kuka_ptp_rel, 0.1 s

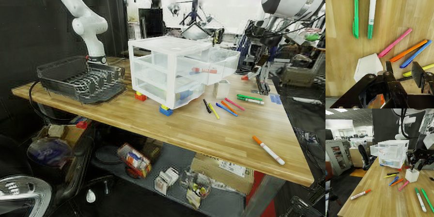R joints -7 30 -16 -102 24 132 -82, 637 -210 201, 10 14 -99, -69 72 3, 30. Camera 180 530 445, 74 -39 -54, -46 -89 1

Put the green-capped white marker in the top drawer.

PTP_REL {A1 -0.46, A2 1.03, A3 0.17, A4 -0.02, A5 0.73, A6 1.02, A7 -0.58}
GRIP(30.6)
